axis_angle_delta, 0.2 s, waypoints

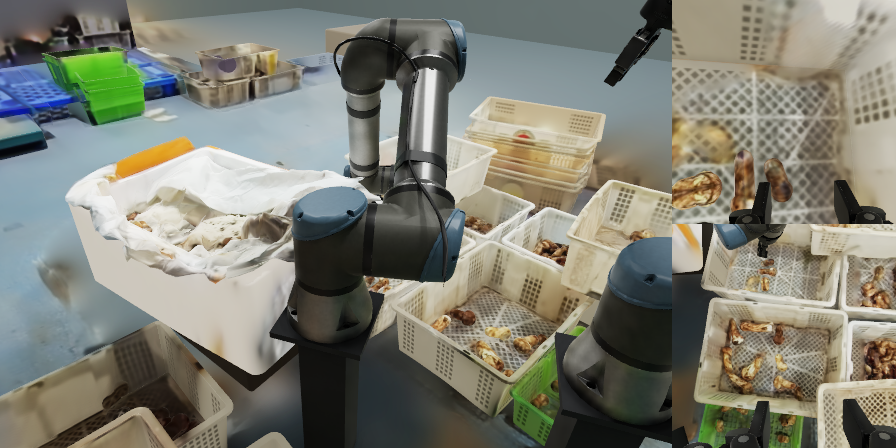R 499 -206 752, 13 33 -93, 93 -36 0, 50. L 585 301 184, -16 37 -91, 50 83 25, 45. Camera -580 16 979, 81 28 -52, 33 -94 0

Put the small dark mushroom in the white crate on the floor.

right position: 0.0 0.0 0.0; gripper: 4.9
left position: -0.4 3.0 7.0; rotation: -0.53 0.41 -0.74 5.3; gripper: 4.5
